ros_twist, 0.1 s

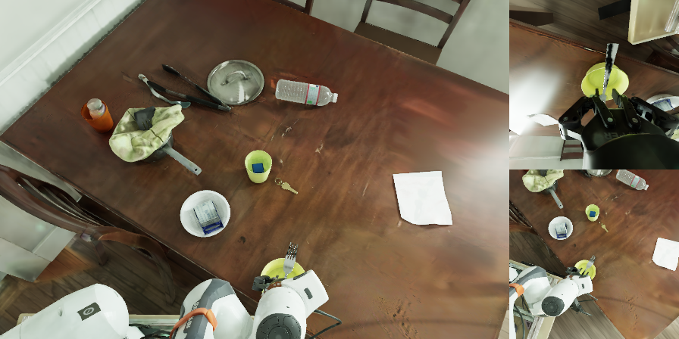R 382 160 74, 10 39 -92, -97 26 0, 34. Camera 317 -4 1011, -1 45 -89, 100 1 -1

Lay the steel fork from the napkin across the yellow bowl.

twist: {linear: {x: 0.000, y: 0.001, z: 0.168}, angular: {x: 0.00, y: 0.00, z: 0.00}}
gripper: {position: 0.034}
